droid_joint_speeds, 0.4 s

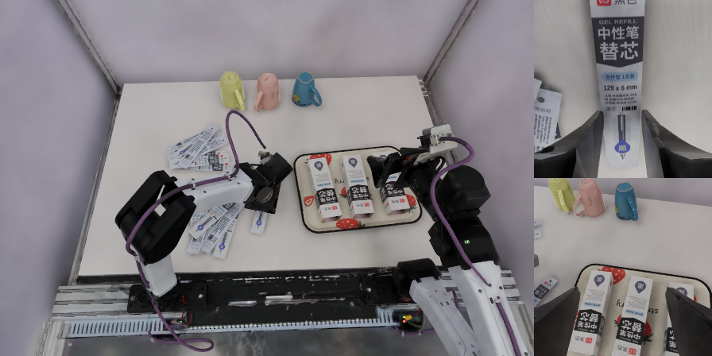R joints 6 30 36 -15 -11 4, 256 -240 280, 94 30 -16, 29 -95 -8, 83. L joints -48 105 63 -32 -12 -32, 242 52 24, 32 -8 -95, -25 -97 -1, 34. Camera -115 39 907, 46 0 -89, -3 -100 -1

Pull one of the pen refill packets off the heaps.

[0.00, 0.00, 0.00, 0.00, 0.00, 0.00, 0.00, 0.00, 0.00, -0.02, 0.02, -0.01, 0.00, 0.41]
